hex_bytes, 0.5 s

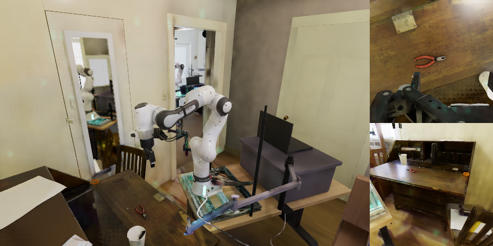R -195 593 971, 7 100 3, 43 -1 -90, 88. Camera 940, 0 34 94, 100 0 0

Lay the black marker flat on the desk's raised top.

67BB3C9027F77B89B3000
